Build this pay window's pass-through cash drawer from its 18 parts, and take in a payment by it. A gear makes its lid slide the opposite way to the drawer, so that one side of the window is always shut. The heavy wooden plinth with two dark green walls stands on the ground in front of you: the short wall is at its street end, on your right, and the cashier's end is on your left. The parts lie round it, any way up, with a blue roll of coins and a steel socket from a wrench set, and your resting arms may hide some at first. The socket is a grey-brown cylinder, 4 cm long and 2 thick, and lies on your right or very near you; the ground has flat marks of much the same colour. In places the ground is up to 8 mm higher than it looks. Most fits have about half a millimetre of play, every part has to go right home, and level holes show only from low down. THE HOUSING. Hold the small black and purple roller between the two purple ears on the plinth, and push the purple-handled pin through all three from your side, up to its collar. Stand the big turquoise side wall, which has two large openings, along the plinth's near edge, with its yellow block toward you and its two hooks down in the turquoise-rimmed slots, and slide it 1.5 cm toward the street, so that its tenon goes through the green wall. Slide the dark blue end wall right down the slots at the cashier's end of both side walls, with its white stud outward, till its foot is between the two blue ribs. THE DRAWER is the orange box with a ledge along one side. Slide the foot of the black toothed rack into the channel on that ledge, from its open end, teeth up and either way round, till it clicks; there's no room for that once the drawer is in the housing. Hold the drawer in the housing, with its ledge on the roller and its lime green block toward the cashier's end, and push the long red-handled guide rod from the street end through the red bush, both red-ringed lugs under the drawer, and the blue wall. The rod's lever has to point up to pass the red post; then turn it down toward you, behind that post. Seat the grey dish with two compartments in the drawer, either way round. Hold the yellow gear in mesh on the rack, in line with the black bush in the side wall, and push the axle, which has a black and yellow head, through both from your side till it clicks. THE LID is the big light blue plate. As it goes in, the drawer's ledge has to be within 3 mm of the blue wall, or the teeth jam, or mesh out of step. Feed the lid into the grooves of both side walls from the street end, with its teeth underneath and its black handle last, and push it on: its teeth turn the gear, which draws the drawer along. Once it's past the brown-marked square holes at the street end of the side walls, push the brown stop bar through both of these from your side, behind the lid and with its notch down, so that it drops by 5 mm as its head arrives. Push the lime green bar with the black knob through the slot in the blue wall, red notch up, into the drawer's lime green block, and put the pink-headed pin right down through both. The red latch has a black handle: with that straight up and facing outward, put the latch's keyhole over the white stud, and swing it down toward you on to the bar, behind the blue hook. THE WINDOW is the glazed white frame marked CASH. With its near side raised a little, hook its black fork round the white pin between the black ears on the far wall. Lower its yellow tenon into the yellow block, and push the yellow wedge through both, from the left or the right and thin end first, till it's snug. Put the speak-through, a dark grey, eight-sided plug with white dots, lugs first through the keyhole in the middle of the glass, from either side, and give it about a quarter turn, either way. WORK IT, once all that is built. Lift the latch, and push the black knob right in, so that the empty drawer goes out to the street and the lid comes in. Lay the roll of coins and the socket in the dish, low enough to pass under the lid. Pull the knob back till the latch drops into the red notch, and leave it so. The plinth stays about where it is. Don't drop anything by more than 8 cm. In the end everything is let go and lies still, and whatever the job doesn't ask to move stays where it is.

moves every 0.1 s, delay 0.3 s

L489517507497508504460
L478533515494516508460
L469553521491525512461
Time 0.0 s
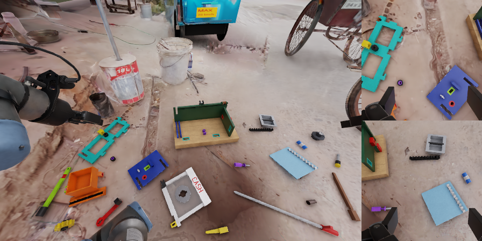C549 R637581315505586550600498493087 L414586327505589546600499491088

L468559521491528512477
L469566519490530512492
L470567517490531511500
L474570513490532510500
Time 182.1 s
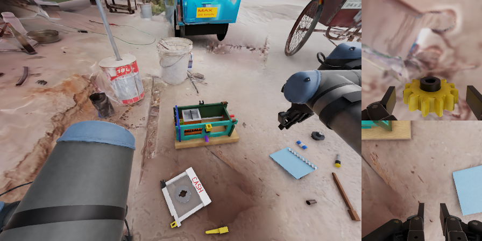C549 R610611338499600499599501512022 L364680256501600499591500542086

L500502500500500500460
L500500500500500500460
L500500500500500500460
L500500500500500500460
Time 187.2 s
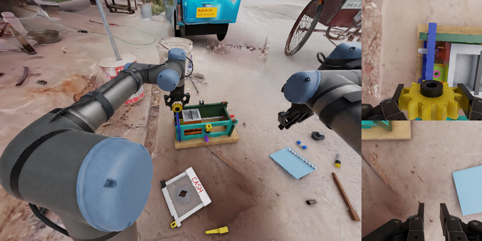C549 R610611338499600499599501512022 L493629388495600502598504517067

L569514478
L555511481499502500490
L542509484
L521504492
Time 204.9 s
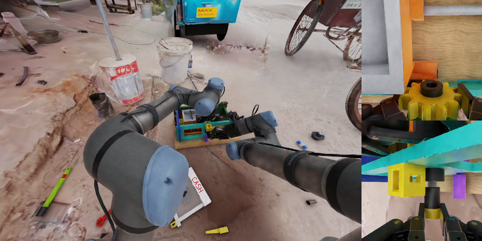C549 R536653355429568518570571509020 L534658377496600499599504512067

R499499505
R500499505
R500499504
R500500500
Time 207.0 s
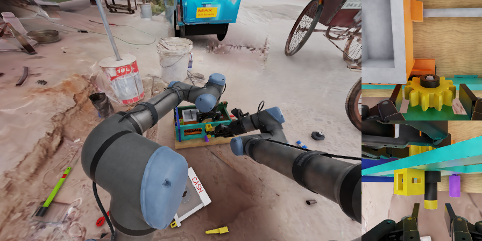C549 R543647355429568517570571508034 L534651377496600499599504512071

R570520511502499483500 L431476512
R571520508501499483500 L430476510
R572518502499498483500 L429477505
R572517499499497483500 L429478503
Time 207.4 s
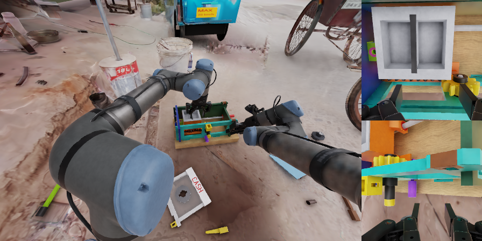C549 R567650360443579521582556510034 L516637381496600499599504512071

R573514493497496484500 L429479498
R573514491497496485500 L429479495
R573511486495495485500 L429480491
R572510483495495485500 L430481489
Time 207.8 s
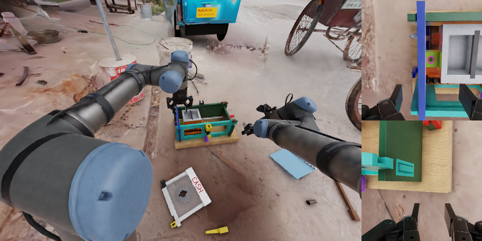C549 R594656361461590519592537513034 L490629383496600499599504512071

R571506478493494486500 L430482484
R569505475492494487500 L431483481
R568503471491493488500 L432484476
R567502469491493488500 L433485474
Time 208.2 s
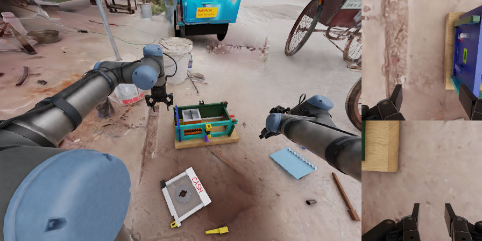C549 R621660356478597512596520517034 L465622379496600499599504512071

R566500466490492489500 L435486469
R565498464489492490500 L436487466
R560496463489492492500 L439489461
R555495463489493493500 L440490458
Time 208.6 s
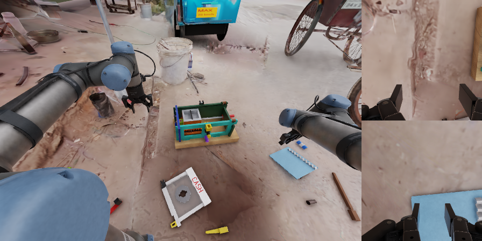C549 R646661346493600500597507525034 L440616370496600499599504512071

R541496470491494495500 L452493462
R532497476493495496500 L461495467
R515498487496497499500 L480498482
R507499494 L491499492
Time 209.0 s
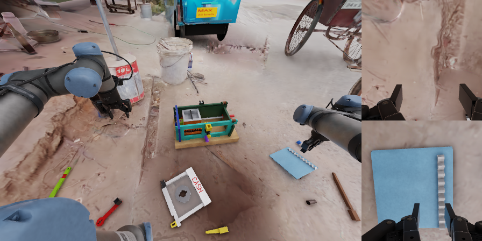C549 R668659333504599486594501533034 L418613356496600499599504512071

hold
hold
hold
hold
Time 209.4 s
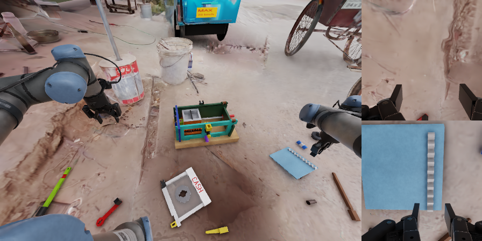C549 R674658328507598482593500537034 L411612350496600499599504512071

R500511498
R501520497
R501527496
R501527496
R501528495
R501527494
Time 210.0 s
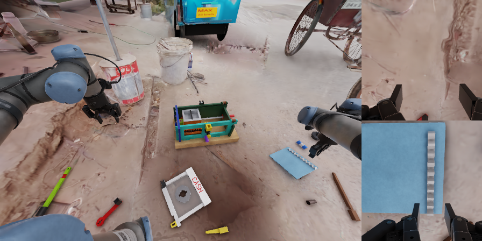C549 R674663328507598482593500537034 L411612350496600499599504512071

R501524495
R501520496
R501514497
R501510497
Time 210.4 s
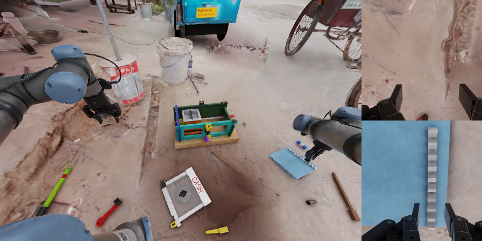C549 R674672326507598482593501537034 L411612350496600499599504512071

R501506498
R501505498
R500502499500501500466
R500501499500501500466
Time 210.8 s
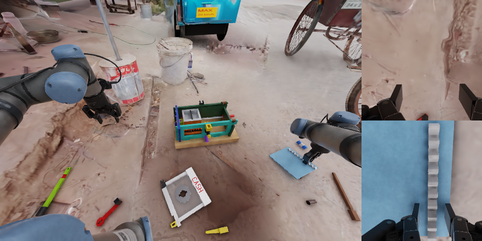C549 R675677325507598482593501537034 L411612350496600499599504512071

R500500499500500500466
R500500499500500500481
R500500500500500499487
R500500500500500499487
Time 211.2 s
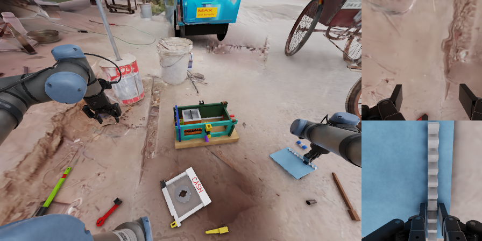C549 R675678325506598482593501536015 L411612350496600499599504512071

R500485499499500500487 L517503506502502498460
R499470499 L533507512504505495460
R487459509505500501490 L555511518507508491460
R475461518511500501490 L564513519508510490471
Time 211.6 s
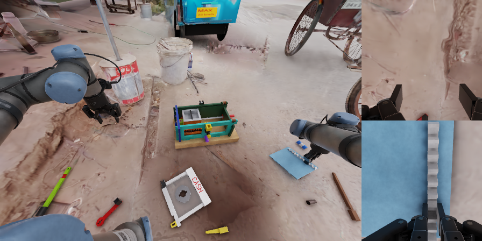C549 R675678325507598481593500536013 L411612350496600499599504512071

R458470526516499503490 L572513516508511489486
R451478528518498504490 L572511513507511489495
R445481528520497505490 L572509508506511488500
R445479526520496505490 L573508505506511488500
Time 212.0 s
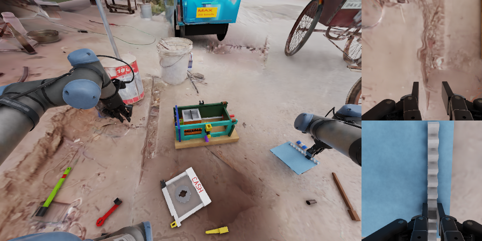C549 R669665329506599489593499537013 L431616356507599508600493502028

R444477522519496506490 L573507500506511488500
R443477519519495507490 L573506497505511488500
R443475515518495507490 L573504492505511488500
R442474512518494508490 L573503489504512487500
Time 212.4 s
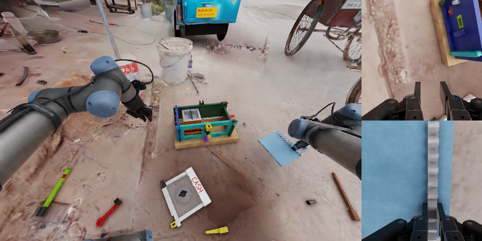C549 R650658338499599513592496540013 L457619359523596514597478487026

R442473507517494508490 L572501484504512487500
R442472504518493508490 L571500481504512487500
R442471499517492508490 L569499475504512488500
R443471496517492509490 L568498472503512488500
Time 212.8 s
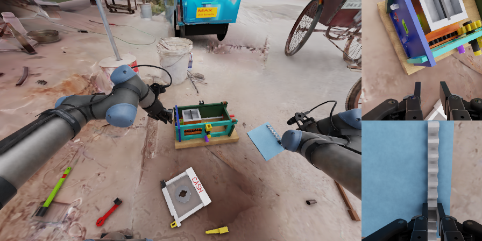C549 R628649343488593535589494545013 L484620356540590515589465471026

R444471490515491509490 L566497467502513487500
R444471487515491509490 L565496465502513487500
R446471483515490509490 L561495460502513487500
R449473480514490509490 L559493457502513488500
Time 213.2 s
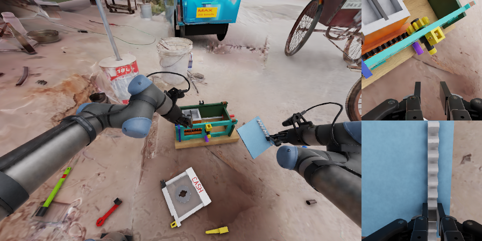C549 R607639343474581552585493553013 L509619347556582512577453456026

R461479481511492507490 L552493456501512488500
R470484484508494505490 L548493457500512489500
R485492492504497502490 L535495465500509491500
R493496497 L527496471500508493500
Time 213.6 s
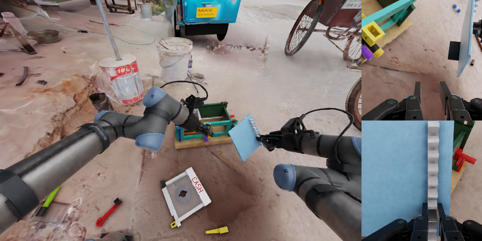C549 R588629336458567562578492561013 L532617332570571503560443444026

L513498485500504496500
L506498494
hold
hold
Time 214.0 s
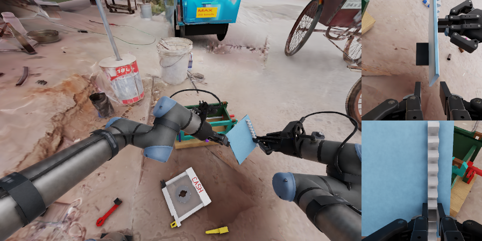C549 R583626333454563563576491564013 L544615320577563495547438438026

L510509500
L519517500499500499500
L523521498
L520518498
L516514498
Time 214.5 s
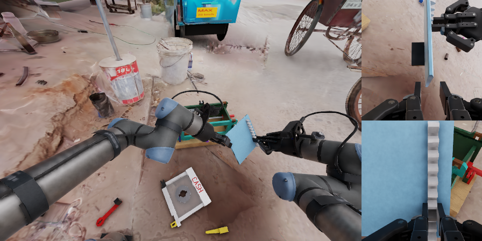C549 R583626333454563563576491564013 L547617319578562494546437437026

L515513499
L511508499
L509506499
L505503500
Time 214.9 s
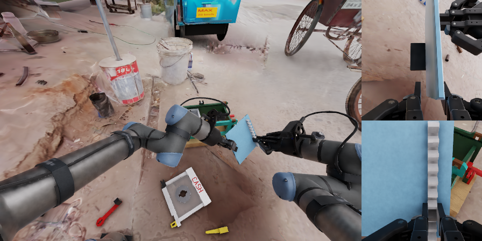C549 R583626334454562563576491564013 L554623319578562494545436438026

L503502500
L501500500500500500474
L501500500500500500474
L501500500500500500475
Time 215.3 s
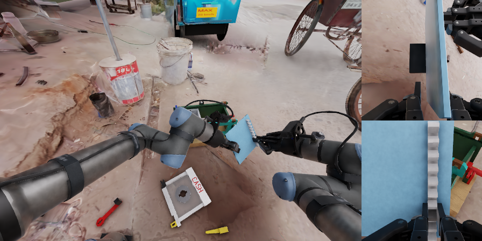C549 R583626334454562563576491564013 L557625318578562494545436438026

L500500500500500500491
L500500500500500500493
L500500500500500500493
R500500499500500501514 L500500500500500500493
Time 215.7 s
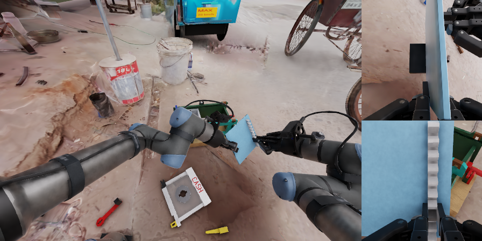C549 R583626334454563563576491564013 L557625318578562494546436438007

R500499499500500501511
R499499499500500500511
R500501500
hold
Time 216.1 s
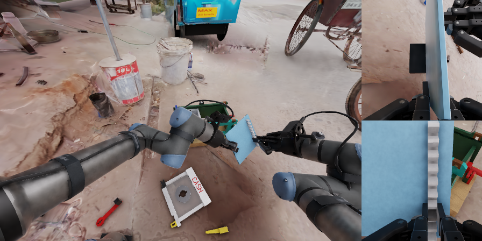C549 R583626333454562563576491564016 L557625318578562494546436438007

hold
hold
hold
R510486486 L485500504507505500493
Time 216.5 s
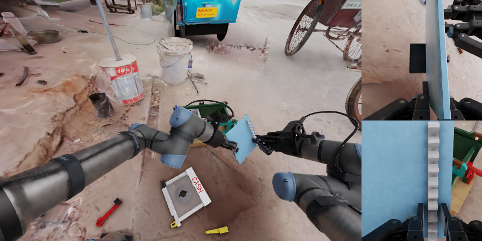C549 R583626333454562563576491564023 L557625318578562494546436438007

R521472472 L471501507514510500493
R521458480496497501506 L457501508521515499493
R514456498490494502506 L454501506522516499493
R500454523483489503506 L462502501524516499493
R491454535479487504500 L473502497525515499493
R487471534474487505500 L486503491527514500493
